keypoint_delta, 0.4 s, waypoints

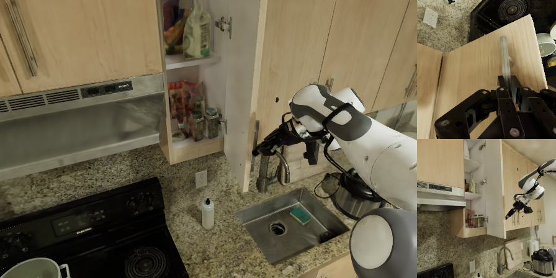R 159 557 777, -67 69 27, -38 0 -93, 12. Camera 1282, 0 55 84, 100 0 0

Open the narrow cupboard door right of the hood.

R496500499495500488505500511
